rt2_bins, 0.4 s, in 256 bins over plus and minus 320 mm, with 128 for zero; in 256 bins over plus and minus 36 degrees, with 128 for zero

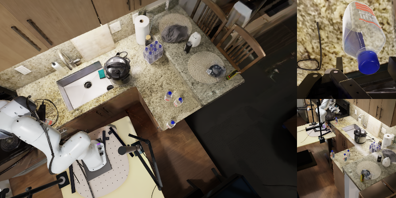R -375 462 184, -31 9 -95, -27 -96 0, 63. Camera 412 -154 1458, 13 27 -96, 90 -44 0

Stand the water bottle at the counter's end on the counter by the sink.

0 142 121 151 128 128 128 72
